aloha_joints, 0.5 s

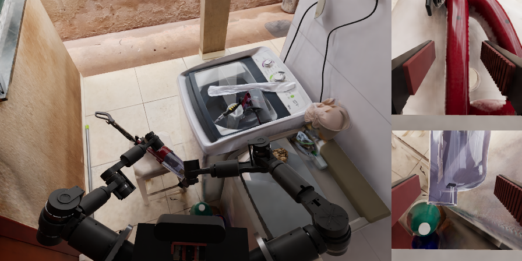R joints -16 97 8 -63 41 70 43, 431 67 -275, 47 14 -87, 77 -55 33, 84. L joints 32 96 -73 -22 0 65 -92, 667 370 -380, 31 27 -91, 76 -64 7, 56. Camera -136 -19 1014, 57 3 -82, 5 -100 0
[0.563, 1.670, -1.280, -0.383, 0.004, 1.132, -1.609, 0.65, -0.283, 1.686, 0.136, -1.103, 0.709, 1.217, 0.751, 0.98]

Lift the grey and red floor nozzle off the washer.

[0.588, 1.664, -1.280, -0.480, 0.007, 1.210, -1.616, 0.66, -0.232, 1.613, 0.150, -1.265, 0.753, 1.287, 0.810, 1.00]
